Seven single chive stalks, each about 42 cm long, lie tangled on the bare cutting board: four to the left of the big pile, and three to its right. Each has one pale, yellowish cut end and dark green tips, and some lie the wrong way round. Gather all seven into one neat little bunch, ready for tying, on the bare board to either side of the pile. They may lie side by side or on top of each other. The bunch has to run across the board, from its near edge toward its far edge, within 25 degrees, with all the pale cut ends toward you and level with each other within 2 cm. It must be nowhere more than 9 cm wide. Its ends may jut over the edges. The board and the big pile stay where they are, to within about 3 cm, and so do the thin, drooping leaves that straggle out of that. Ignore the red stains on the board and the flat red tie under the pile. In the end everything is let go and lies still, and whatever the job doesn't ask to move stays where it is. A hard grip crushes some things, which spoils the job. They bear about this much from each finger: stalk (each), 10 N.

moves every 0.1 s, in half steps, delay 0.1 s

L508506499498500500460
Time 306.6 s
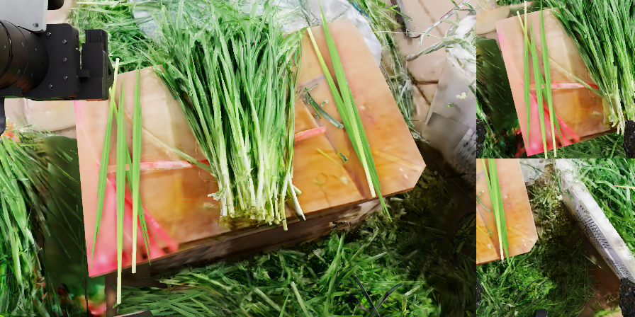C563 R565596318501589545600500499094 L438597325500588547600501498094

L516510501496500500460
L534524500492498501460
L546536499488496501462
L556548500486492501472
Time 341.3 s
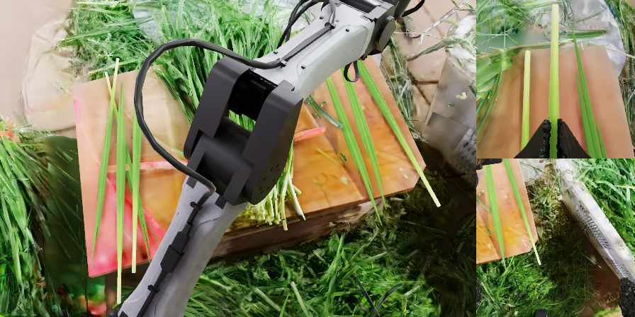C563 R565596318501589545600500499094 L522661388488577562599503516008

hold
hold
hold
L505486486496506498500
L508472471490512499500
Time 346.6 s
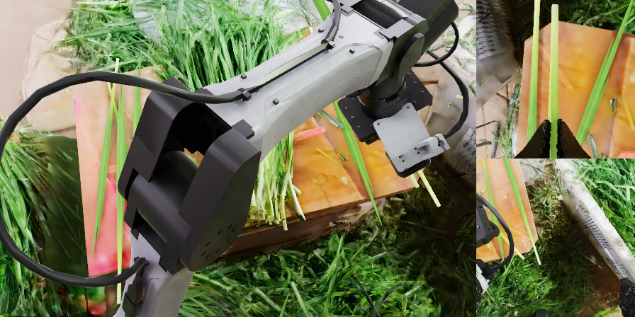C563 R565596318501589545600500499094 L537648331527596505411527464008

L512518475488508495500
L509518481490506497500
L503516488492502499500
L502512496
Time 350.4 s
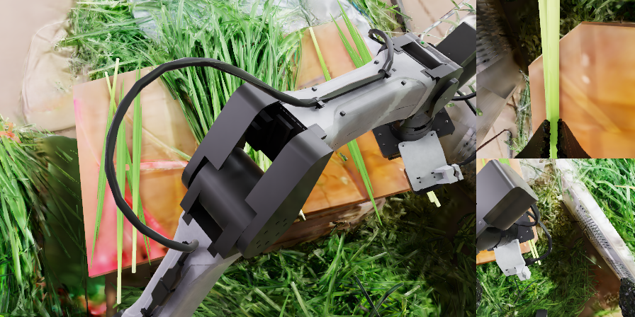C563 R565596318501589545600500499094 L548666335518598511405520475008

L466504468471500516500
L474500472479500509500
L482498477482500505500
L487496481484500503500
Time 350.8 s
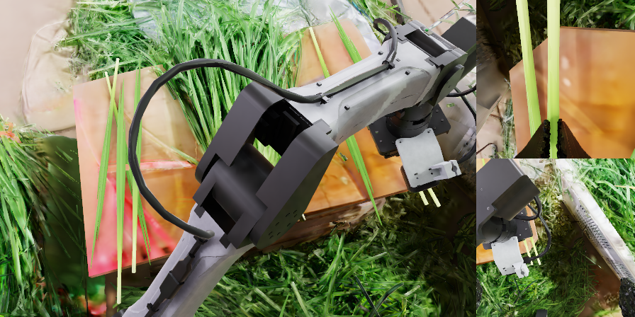C563 R565596318501589545600500499094 L545667333513599504404514474008

L487496483486500503500
L489498489490500503500
L491500491492498503500
L494502494
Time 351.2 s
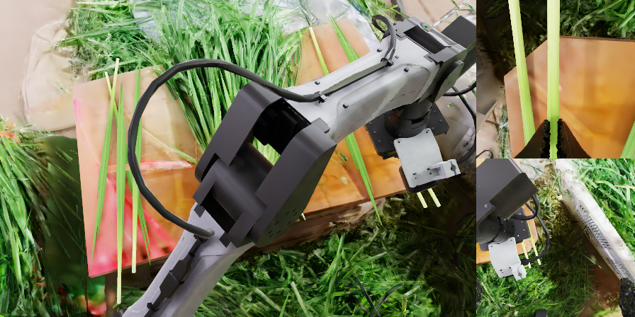C563 R565596318501589545600500499094 L543667331512599499404511473008

hold
hold
hold
hold
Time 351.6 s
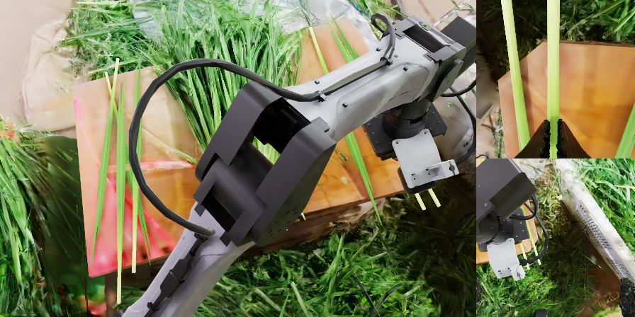C563 R565596318501589545600500499094 L543667331512599498404511473008

hold
L502500502502500500519
L502500502502500500519
L502500502502500500511
hold
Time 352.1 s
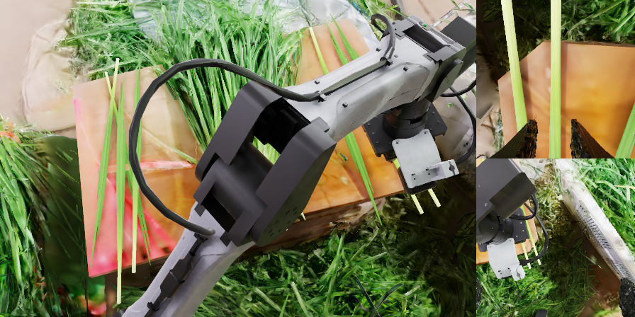C563 R565596318501589545600500499094 L543667331512599498404511473026

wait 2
L502490504
L504480504504500496500
L504454506507500491500
L504434506511500489500
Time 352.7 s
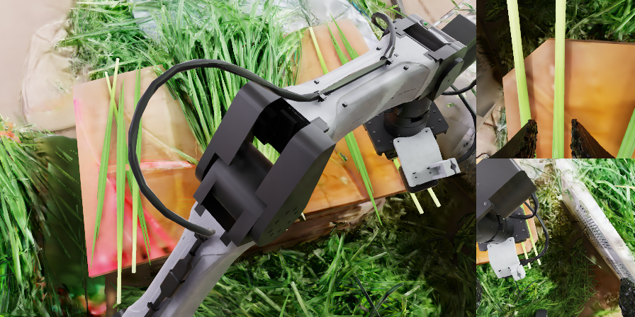C563 R565596318501589545600500499094 L544666331512599498404511473026

L503414514511488485500
L501394522513474483500
L496396530509460483500
L490408533505450488500
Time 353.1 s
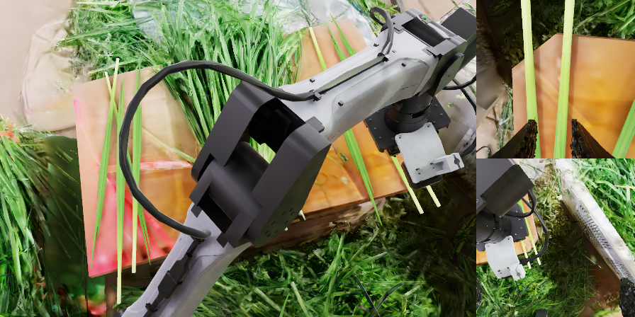C563 R565596318501589545600500499094 L544661333516599502407515466026

L484430531501446490500
L478444526496442494500
L477454524494442494500
L480458525493442492500
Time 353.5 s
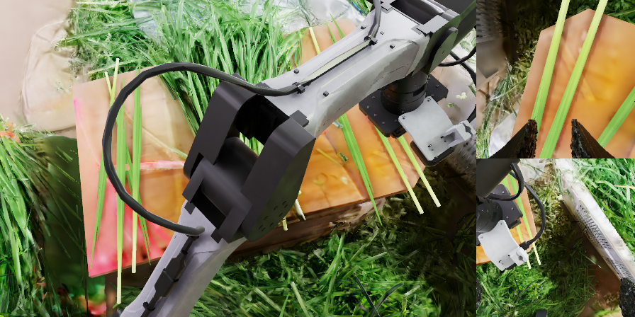C563 R565596318501589545600500499094 L542655339518598505420517443026

L479472523491442493500
L479478521489442493500
L483480523489442491500
L487480523489442489500
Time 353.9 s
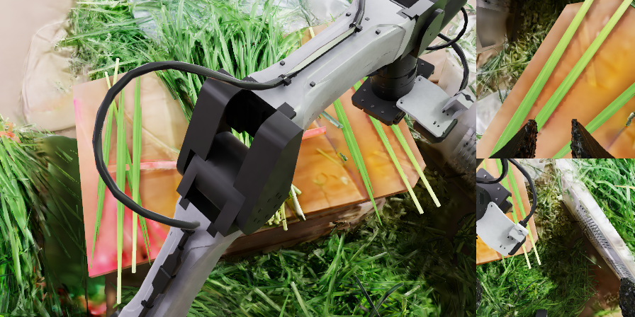C563 R565596318501589545600500499094 L539653343518598506439516422026

L489484523489442487500
L491486523489442485500
L494486524489442483500
L494488526491442481500
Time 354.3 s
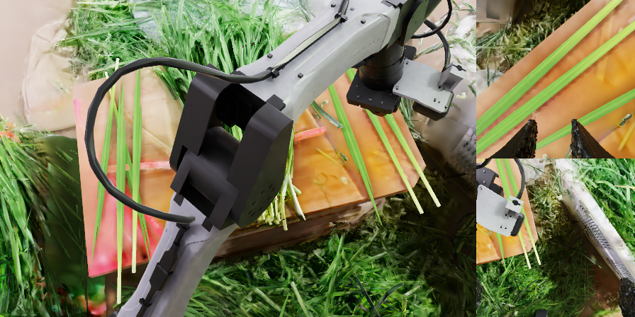C563 R565596318501589545600500499094 L536653347520598506463513408026

L496488528495444480500
L496488528497444480500
L500480530501444478500
L502468534504442474500
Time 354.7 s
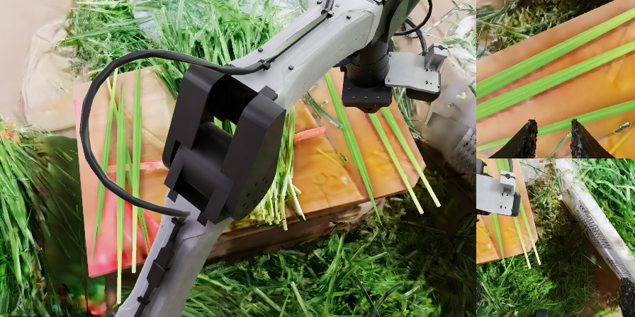C563 R565596318501589545600500499094 L532657350520598505490507401026

L502458538506442472500
L503446542510442471500
L505438546514442471500
L505440546514442473500
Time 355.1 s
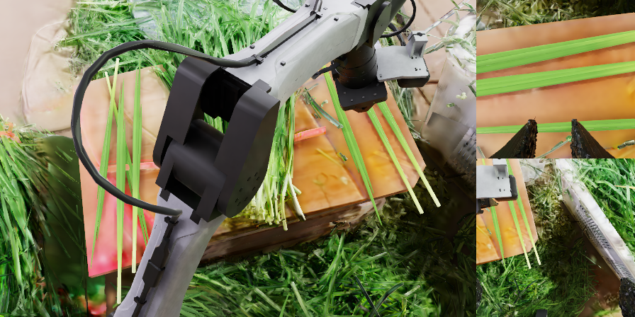C563 R565596318501589545600500499094 L530659353523597509518505402026

L503444546516442475500
L499446548517440479500
L493448549517440481500
L489444553519438483500
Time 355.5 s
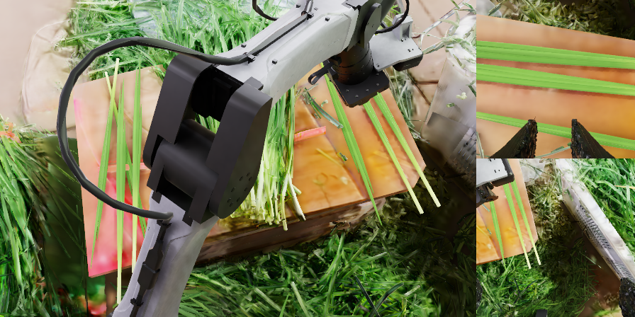C563 R565596318501589545600500499094 L529659357525596515544503410026

L487444553521438483500
L486442555521438485500
L488442555523438484500
L486442555523438484500
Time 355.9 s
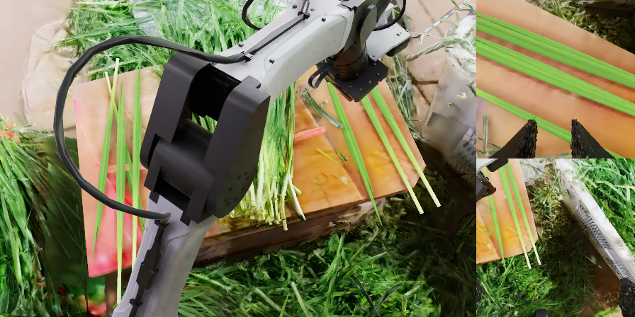C563 R565596318501589545600500499094 L527659361521595522567503426026

L486442555525436484500
L484444555525436486500
L482446557525436486500
L484446557525436486500
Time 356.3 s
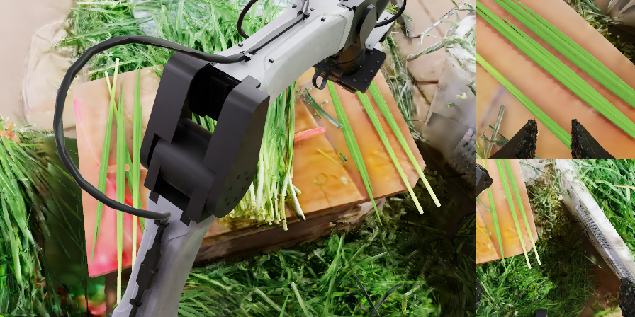C563 R565596318501589545600500499094 L524658365514594530585504447026

L484446559527436486500
L486448563527436488500
L486456563527436490500
L484470559524436492500
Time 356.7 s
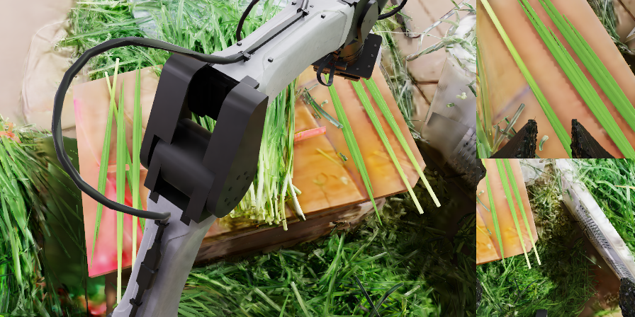C563 R565596318501589545600500499094 L522653371508591541596503474026

L477500548518438497500
L475520540516438499500
L478516528512454501500
L481512523514464501500
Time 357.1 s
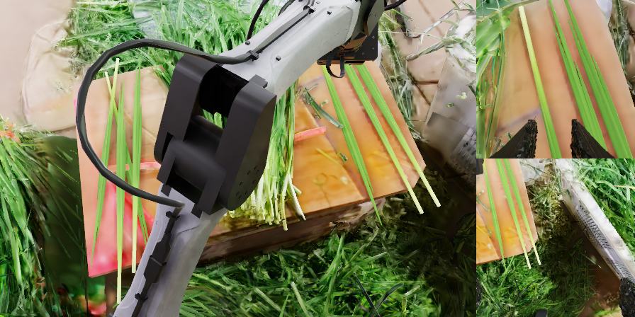C563 R565596318501589545600500499094 L520657376498589545600502500026

L487504523514472501500
L491502523516476501500
L493508522514480501500
L495508522514482501500
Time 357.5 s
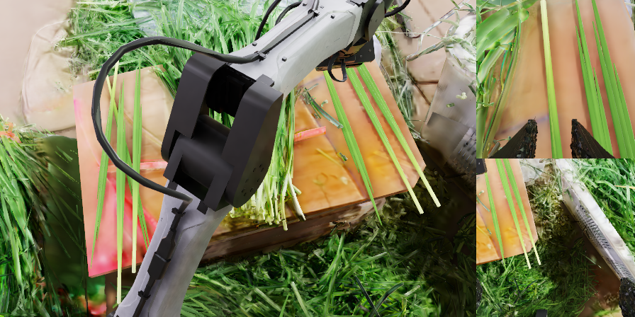C563 R565596318501589545600500499094 L518659376493589545599503511026

L499500522514486501500
L501498522516486501500
L502498524516486501500
L502498526518486499500
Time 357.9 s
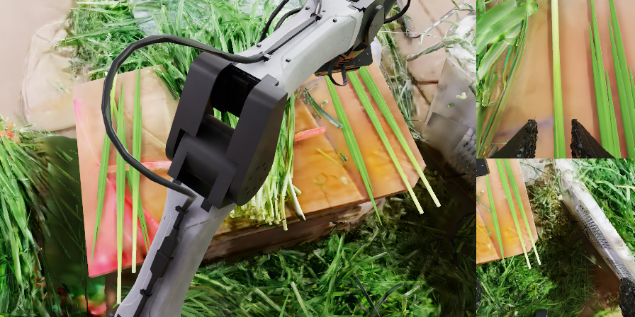C563 R565596318501589545600500499094 L517662377490589545599503516026

L502496526516490499500
L504490526516492499500
L506488524516494501500
L506488524516494501500
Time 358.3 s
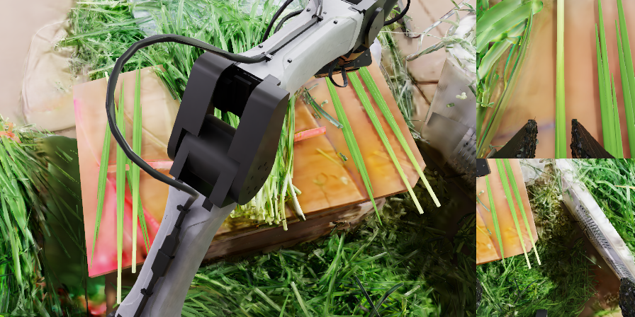C563 R565596318501589545600500499094 L516663377489589545598503518026

L506488524516494501500
L506484524516496499500
L505486522514496499500
L505488516510498499500
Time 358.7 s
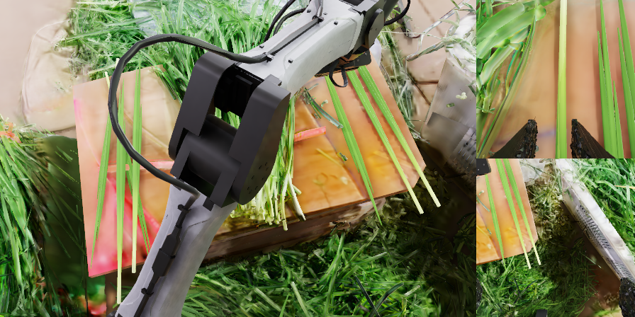C563 R565596318501589545600500499094 L516663379488587548598503520026

L503492510506498500500
L504496504
L504498500
hold
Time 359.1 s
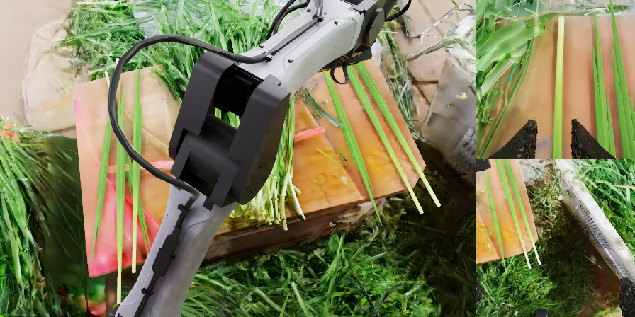C563 R565596318501589545600500499094 L516661380487585551598502522026

L502502496
L502502496
L502502496
L502502496
L502502498
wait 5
L500508498
L502516496498502500500
L502528496
L502536496498504500500
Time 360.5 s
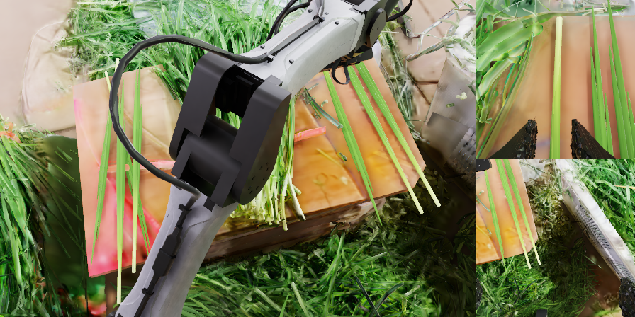C563 R565596318501589545600500499094 L517662381487585551598502521026

L502538494
L499542490
L499540492
L499538492
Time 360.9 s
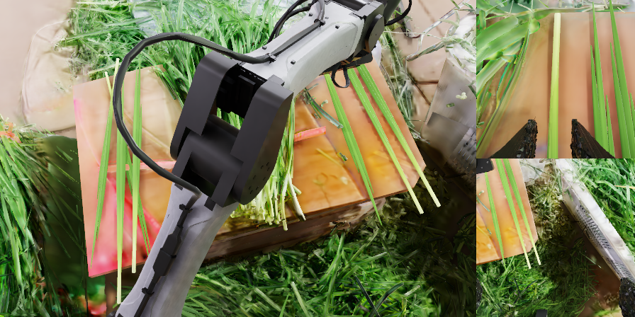C563 R565596318501589545600500499094 L517665381488585551598501521026

L499538492
L499538492
L499536490
L499532490
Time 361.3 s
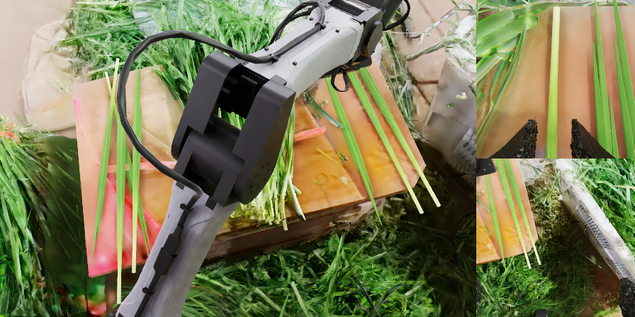C563 R565596318501589545600500499094 L517667381488585552598501521026

L497528490
L497524490
L497524490
L497524488
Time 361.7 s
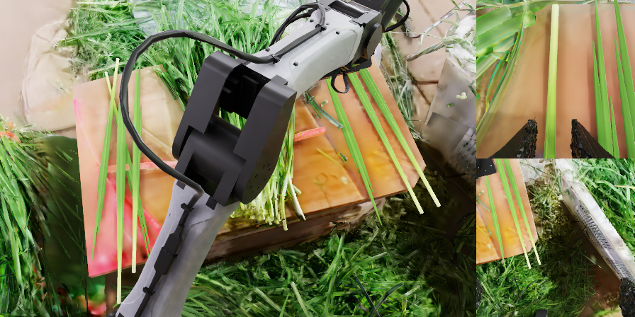C563 R565596318501589545600500499094 L517667381488585552598501521026

L497524488
L497520490
L502510494
L502506496
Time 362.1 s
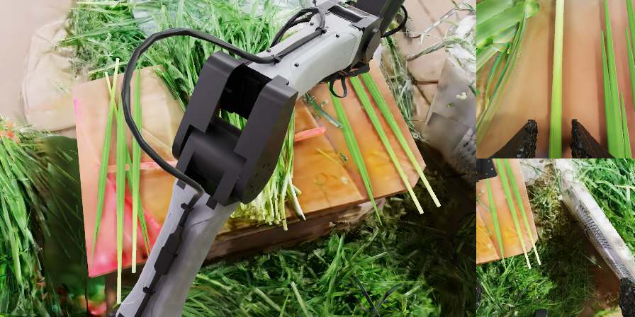C563 R565596318501589545600500499094 L517670380487585551598502521026

L502506496
L502506496
L502504496
L502506496
L502504496
L502504496
L502506496
L502506496
L502506496
L502504496500502498482
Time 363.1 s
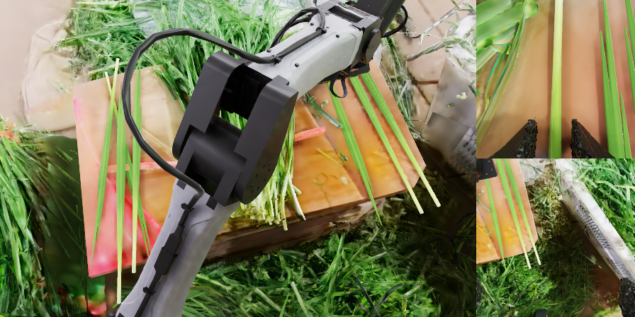C563 R565596318501589545600500499094 L517670380487585551598502520026

L502506496500502498482
L496506494496500500491
L496504494
L496504494
